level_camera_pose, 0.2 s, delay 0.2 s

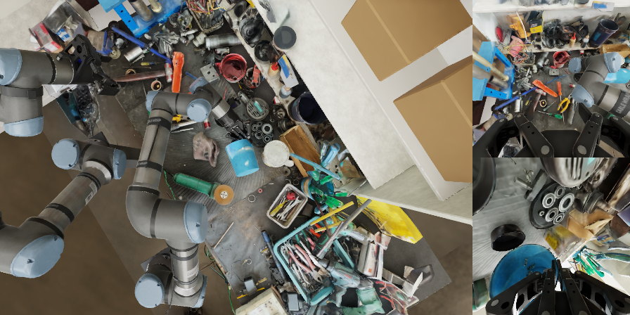R 38 1148 105, 63 47 -62, 75 -56 34, 7. L -376 835 290, 42 87 25, 51 1 -86, 88. Camera 1261, -1 100 3, 100 1 0
R510787276563547438575444534007 L406709322542587525551501414088

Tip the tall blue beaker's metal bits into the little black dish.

R509787278564540434574445538000
